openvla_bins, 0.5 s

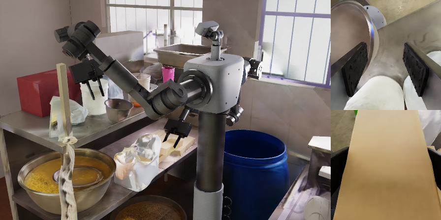R 25 220 2208, -43 78 -46, -85 -18 49, 75. L -324 -70 1658, 28 93 23, -84 36 -41, 41. Camera 1102, 0 -94 -34

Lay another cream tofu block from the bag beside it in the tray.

131 184 145 146 131 118 196 128 128 128 128 128 128 108
